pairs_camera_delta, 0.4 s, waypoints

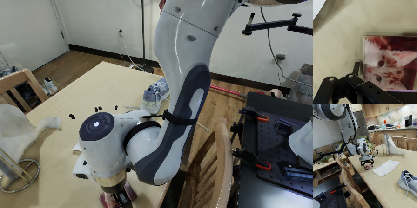R -120 299 574, 0 75 66, 60 53 -60, 88. Camera 606, 0 -75 -66

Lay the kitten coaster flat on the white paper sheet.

position x=+1 y=+0 z=+0 rotation rx=+0.0 ry=+0.1 rz=-0.1 grip=-4
